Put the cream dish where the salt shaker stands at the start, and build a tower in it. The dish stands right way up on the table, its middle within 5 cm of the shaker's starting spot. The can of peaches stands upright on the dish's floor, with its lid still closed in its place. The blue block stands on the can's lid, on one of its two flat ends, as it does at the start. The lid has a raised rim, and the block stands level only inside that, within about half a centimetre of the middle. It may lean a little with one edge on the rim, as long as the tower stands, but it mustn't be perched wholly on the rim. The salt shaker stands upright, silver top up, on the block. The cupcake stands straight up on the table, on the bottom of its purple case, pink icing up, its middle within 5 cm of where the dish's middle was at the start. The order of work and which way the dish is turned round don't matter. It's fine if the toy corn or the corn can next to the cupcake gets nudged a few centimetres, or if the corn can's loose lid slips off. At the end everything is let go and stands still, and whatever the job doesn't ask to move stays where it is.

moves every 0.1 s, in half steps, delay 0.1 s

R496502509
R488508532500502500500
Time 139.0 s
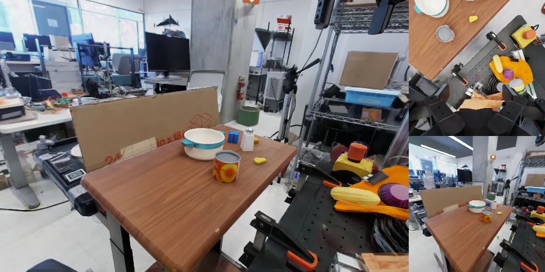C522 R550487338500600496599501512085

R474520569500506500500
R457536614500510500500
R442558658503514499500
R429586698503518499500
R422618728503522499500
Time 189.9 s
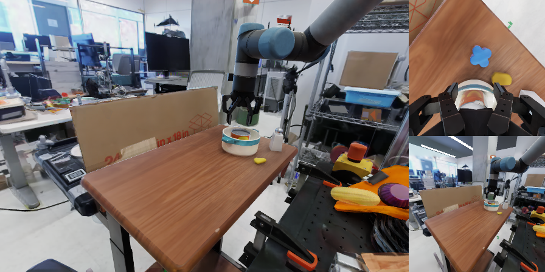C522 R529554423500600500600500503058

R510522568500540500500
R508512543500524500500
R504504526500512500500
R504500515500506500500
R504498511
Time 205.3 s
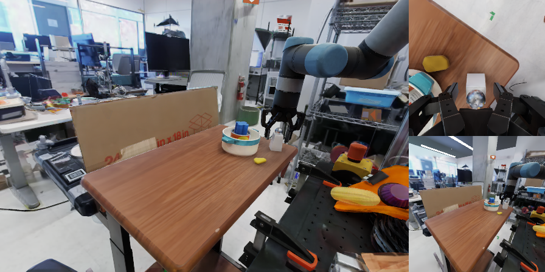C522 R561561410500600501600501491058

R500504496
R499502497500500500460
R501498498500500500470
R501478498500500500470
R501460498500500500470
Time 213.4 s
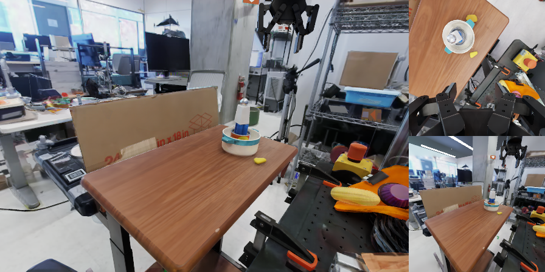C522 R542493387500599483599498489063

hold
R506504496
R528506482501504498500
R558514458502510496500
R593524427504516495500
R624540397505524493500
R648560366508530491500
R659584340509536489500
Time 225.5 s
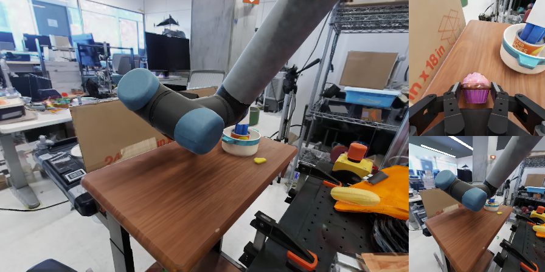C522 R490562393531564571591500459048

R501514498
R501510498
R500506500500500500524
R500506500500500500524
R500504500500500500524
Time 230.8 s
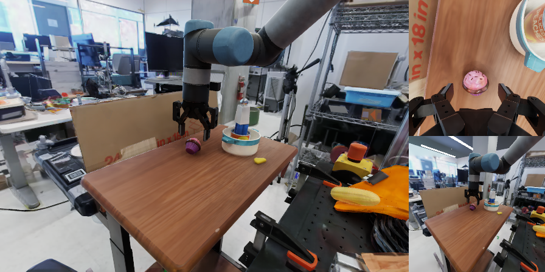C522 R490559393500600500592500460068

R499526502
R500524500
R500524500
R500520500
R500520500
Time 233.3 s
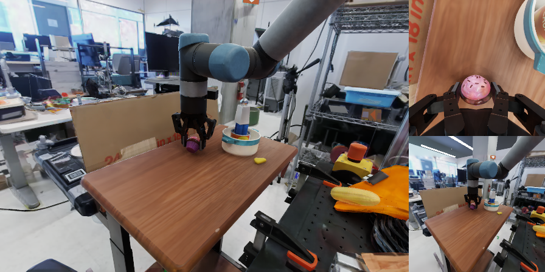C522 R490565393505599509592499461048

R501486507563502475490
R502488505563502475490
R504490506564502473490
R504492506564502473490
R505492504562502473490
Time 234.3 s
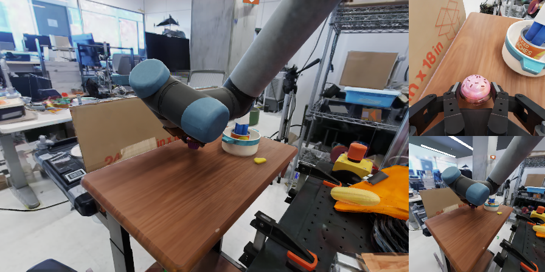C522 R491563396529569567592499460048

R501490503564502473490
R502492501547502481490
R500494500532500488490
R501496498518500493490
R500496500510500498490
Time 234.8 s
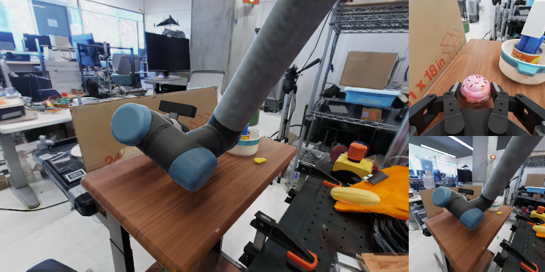C522 R492562396536544582592499460048

hold
hold
hold
hold
hold
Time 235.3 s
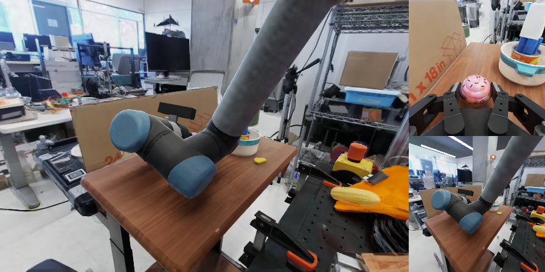C522 R492561396537541584592500460048

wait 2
R500508500496500500490
R500516500493500501490
R500522500495500502490
R500524500
R502520501
R502518501
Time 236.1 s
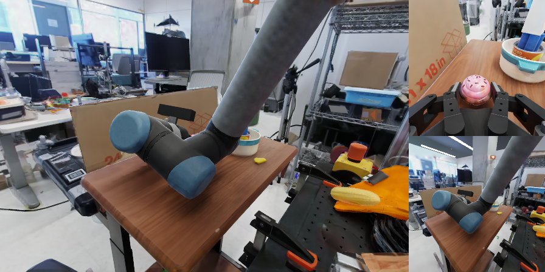C522 R491564396536543583592500460048

R503512503
R503510503
R503506503500500500524
R503506503500500500524
R503504503500500500524
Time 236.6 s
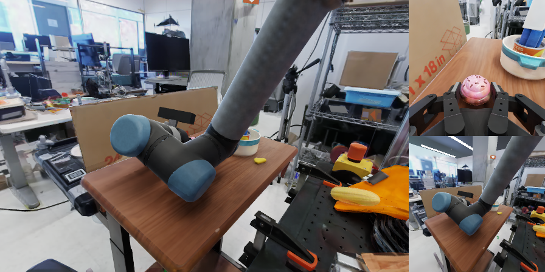C522 R491565395536543583592500460048

R503504503498502499524
R504504502498502499520
R504502502498502499505
R503480503
R501458503
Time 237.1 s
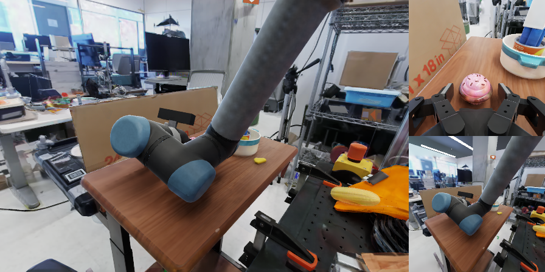C522 R491566395537543582592499460071

R494436489486500507513
R488422473472500514513
R484418462462500518513
R482420455456500520513
R487432459462500518500
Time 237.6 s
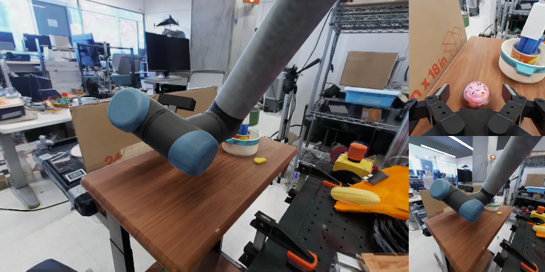C522 R490558394535552578592499460084

R491446466469500515500
R495462476480500511500
R497474486489500506500
R500484491494500504500
R500488496
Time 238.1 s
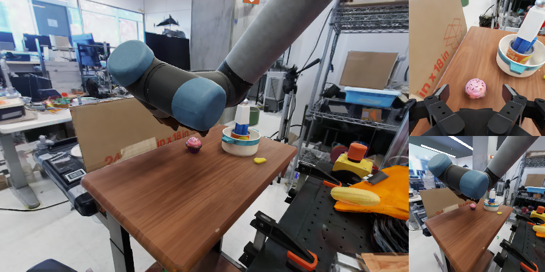C522 R488551389531566569592499460085

R501492498
R501492498
R503494499
R503496499
hold
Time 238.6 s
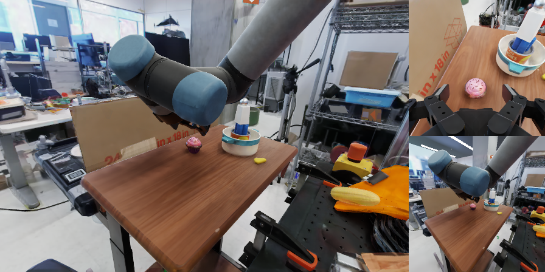C522 R488550389530567568592500460085

hold
hold
hold
hold
hold
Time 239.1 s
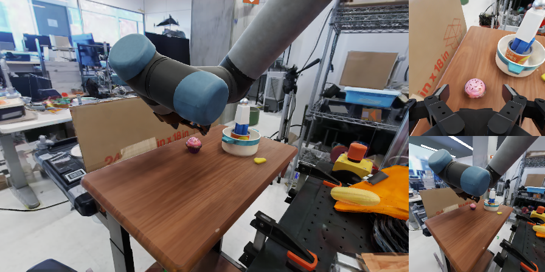C522 R488550388530567568592500460085

hold
hold
hold
hold
hold
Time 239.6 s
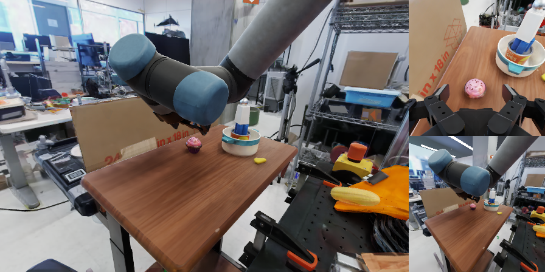C522 R488550389530566568592500460085

hold
hold
hold
hold
hold
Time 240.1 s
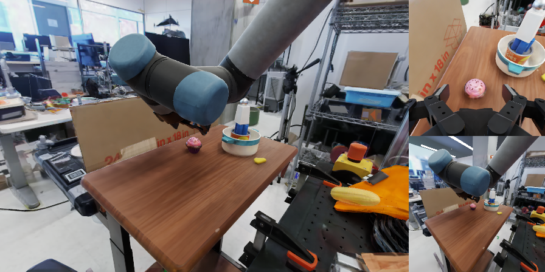C522 R488550389530566568592500460085

done
